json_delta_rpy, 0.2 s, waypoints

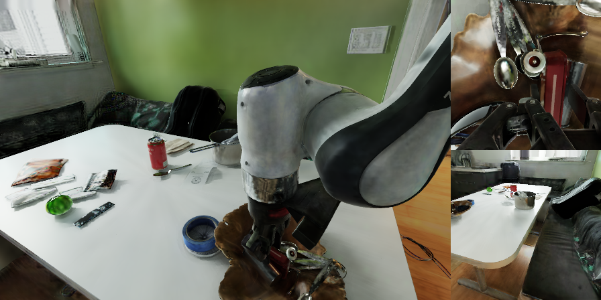R 429 311 65, 1 -12 -99, -14 98 -12, 39. Camera 242 568 439, 71 -56 -43, -63 -77 -3

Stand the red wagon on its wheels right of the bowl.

{"arm": {"position": {"x": 2.7, "y": 1.7, "z": 1.0}, "rotation": {"roll": 0.0, "pitch": 0.0, "yaw": -0.1}}}
